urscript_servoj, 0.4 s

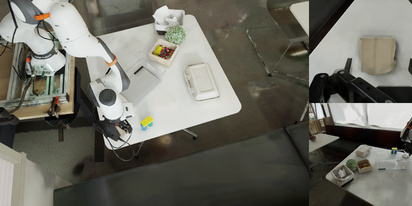R joints -34 34 -15 -122 20 154 -117, 354 -430 33, 0 1 -100, -79 61 1, 87. Camera 497 -901 1200, 4 45 -89, 99 -12 -2
servoj([-0.5961, 0.6009, -0.2578, -2.1302, 0.3463, 2.6879, -2.0492])
rq_move(1)

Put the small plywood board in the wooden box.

servoj([-0.6232, 0.6552, -0.2270, -2.1038, 0.3602, 2.7310, -2.0640])
rq_move(0)
